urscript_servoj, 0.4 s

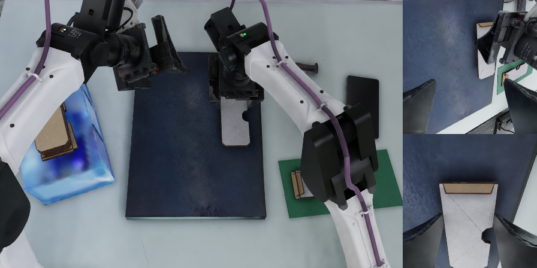R joints 30 139 124 -62 7 27, 431 -63 48, 25 1 -97, 4 -100 0, 62. L joints -18 110 95 -40 21 -34, 421 85 177, 41 -51 -76, 3 -82 57, 84. Camera -4 2 880, 39 1 -92, 2 -100 0
servoj([0.5233, 2.4293, 2.1643, -1.0908, 0.1157, 0.4703]) # right
rq_move(70) # right
servoj([-0.3191, 1.9150, 1.6661, -0.7044, 0.3592, -0.5986]) # left
rq_move(4) # left

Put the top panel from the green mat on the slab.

servoj([0.5362, 2.4225, 2.1334, -1.0099, 0.1651, 0.4945]) # right
rq_move(106) # right
rq_move(5) # left
